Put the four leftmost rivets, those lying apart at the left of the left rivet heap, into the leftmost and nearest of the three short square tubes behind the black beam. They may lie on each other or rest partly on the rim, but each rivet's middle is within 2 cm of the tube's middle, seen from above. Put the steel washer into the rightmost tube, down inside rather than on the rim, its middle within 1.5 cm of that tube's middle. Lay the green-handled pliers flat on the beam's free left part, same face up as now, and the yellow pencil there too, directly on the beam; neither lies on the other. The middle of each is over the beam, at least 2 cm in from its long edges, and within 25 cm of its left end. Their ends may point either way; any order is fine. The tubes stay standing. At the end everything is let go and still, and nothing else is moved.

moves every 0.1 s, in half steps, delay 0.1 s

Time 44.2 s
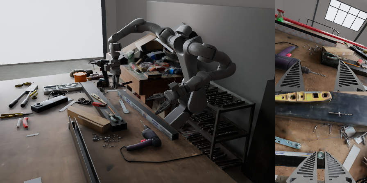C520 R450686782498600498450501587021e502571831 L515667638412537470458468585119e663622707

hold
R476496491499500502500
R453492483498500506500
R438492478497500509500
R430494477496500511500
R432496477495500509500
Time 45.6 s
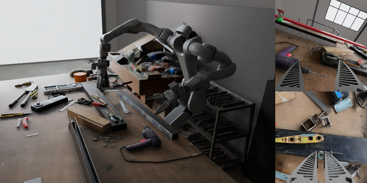C520 R413682768481598489451500587021e490572816 L515667638412537470458468585119e663622707

R432504476495500509500
R432502476495498509500
R429502474496498511500
R431504473497500509500e481534465
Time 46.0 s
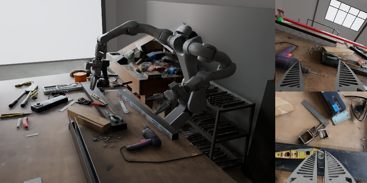C520 R399682763475596485451500587022e486575809 L515667638412537470458468585119e663622707

R433514474497500509500e481542463
R443534481495500507500
R443532481495500509500
R456534482498498506500
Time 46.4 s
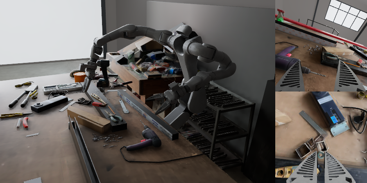C520 R386685758469593482451500587022e482582802 L515667638412537470458468585119e663622707

R472538488
R483538489
R484532492
R488524493
